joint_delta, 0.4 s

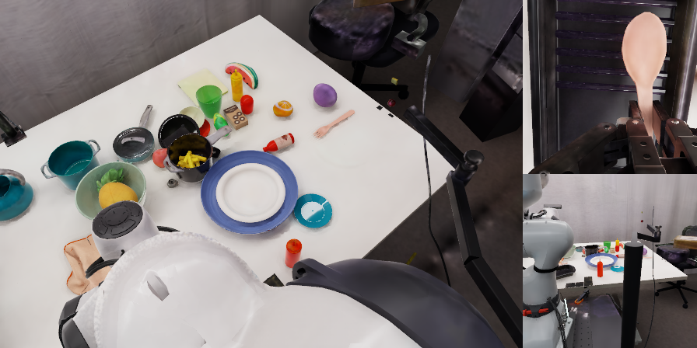R joints 4 6 0 -148 8 151 63, 432 48 59, -5 8 -100, 91 42 -1, 14. Camera 142 11 857, 43 -34 -83, -63 -78 -1

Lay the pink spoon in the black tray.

R508536512494545551532486
